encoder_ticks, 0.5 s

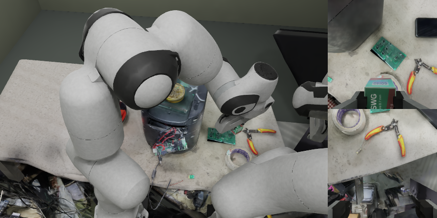R joints 36 -27 -79 -151 -41 138 -42, 324 -442 181, 0 0 -100, 98 -20 0, 77. L joints -35 2 -18 -142 11 143 -53, 291 -182 187, 8 7 -99, 59 -80 -1, 25. Camera -315 5 971, 64 8 -77, 12 -99 0
2461,1745,1148,327,1578,3616,1569,77,1646,2068,1847,433,2172,3674,1443,25

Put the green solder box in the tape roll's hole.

2461,1745,1148,327,1578,3616,1569,78,1603,2203,1853,462,2287,3756,1280,22
